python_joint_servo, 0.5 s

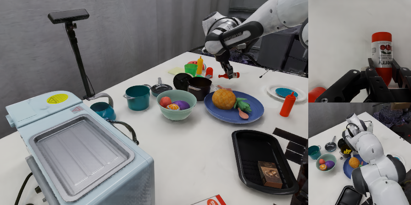R joints -21 65 -6 -50 -22 107 -61, 650 -410 63, -28 -36 -89, -71 70 -6, 29. Camera 312 576 512, 57 -62 -54, -75 -66 -3
arm.servo_j([-0.374, 1.131, -0.101, -0.871, -0.381, 1.870, -1.058])
arm.gripper.move(0.029)

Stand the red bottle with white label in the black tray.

arm.servo_j([-0.383, 1.032, -0.076, -0.917, -0.355, 1.795, -1.149])
arm.gripper.move(0.000)
